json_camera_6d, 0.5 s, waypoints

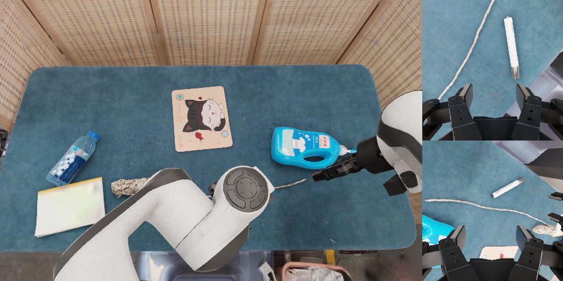R 282 80 638, -49 40 77, -78 19 -60, 62. L 40 187 685, -3 36 93, 61 75 -26, 53. Camera 868, 1 -39 -92
{"right": {"position": [0.282, 0.080, 0.638], "rotation": [0.383, 0.899, -0.215, -0.781, 0.191, -0.595], "gripper": 0.062}, "left": {"position": [0.040, 0.187, 0.685], "rotation": [0.794, -0.558, 0.242, 0.607, 0.750, -0.264], "gripper": 0.053}}

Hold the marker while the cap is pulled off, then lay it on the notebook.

{"right": {"position": [0.285, 0.069, 0.655], "rotation": [0.235, 0.943, -0.235, -0.793, 0.046, -0.607], "gripper": 0.062}, "left": {"position": [0.090, 0.219, 0.756], "rotation": [0.660, -0.687, 0.302, 0.751, 0.610, -0.253], "gripper": 0.048}}
